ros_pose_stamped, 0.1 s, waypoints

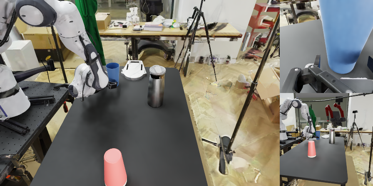R 405 378 43, 29 89 -35, 95 -32 -2, 87. Camera 744 -618 717, -12 79 -60, 99 15 1
pose: {position: {x: 0.4049, y: 0.3778, z: 0.0433}, orientation: {x: -0.672, y: -0.473, z: -0.458, w: 0.339}}
gripper: {position: 0.0874}

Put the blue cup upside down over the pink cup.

pose: {position: {x: 0.4160, y: 0.4054, z: 0.0255}, orientation: {x: -0.665, y: -0.482, z: -0.463, w: 0.332}}
